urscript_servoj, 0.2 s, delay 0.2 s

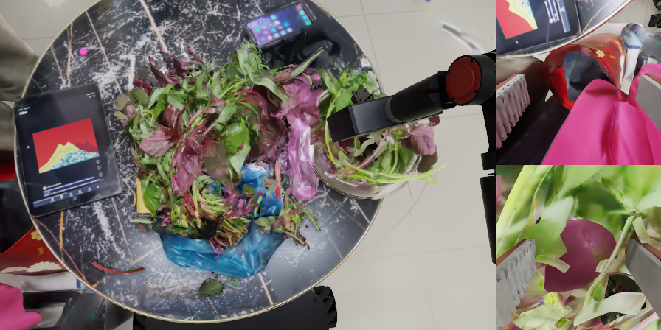R joints 153 -98 -84 -38 -7 88 -9, 583 -222 69, 21 5 -98, 21 -98 0, 57. L joints -53 91 108 -134 -114 -17 33, 401 411 164, 31 0 -95, -95 -3 -31, 70. Camera 360 18 648, 26 -7 -96, -6 -100 5
servoj([2.6740, -1.7174, -1.4686, -0.6598, -0.1230, 1.5415, -0.1575]) # right
rq_move(48) # right
servoj([-0.9288, 1.5955, 1.8888, -2.3431, -1.9891, -0.3030, 0.5788]) # left
rq_move(0) # left

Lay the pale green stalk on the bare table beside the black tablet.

servoj([2.6947, -1.7255, -1.4700, -0.7221, -0.1193, 1.6181, -0.1707]) # right
rq_move(27) # right
servoj([-0.9255, 1.6047, 1.8842, -2.3431, -1.9964, -0.3067, 0.5767]) # left
